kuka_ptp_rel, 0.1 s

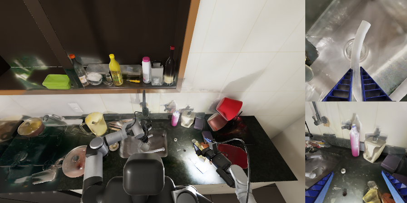R joints 64 -70 -47 -122 6 -26 -6, 349 -409 205, 89 38 -26, 39 -92 -2, 103. L joints -84 35 -64 -81 75 80 68, 443 8 37, 17 -16 -97, -69 -73 0, 17. Camera -62 -55 1107, 67 -2 -75, -2 -100 0

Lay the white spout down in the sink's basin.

L: PTP_REL {A1 1.60, A2 -1.68, A3 -1.20, A4 2.81, A5 -1.10, A6 -2.22, A7 2.01}
L: GRIP(4.0)
